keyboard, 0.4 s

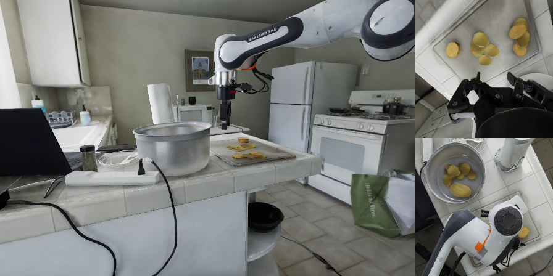R 73 140 868, 0 100 3, -24 3 -97, 77. Camera 243, -1 21 98, 100 3 0

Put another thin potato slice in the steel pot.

> d12 f23 w9 l1 x1
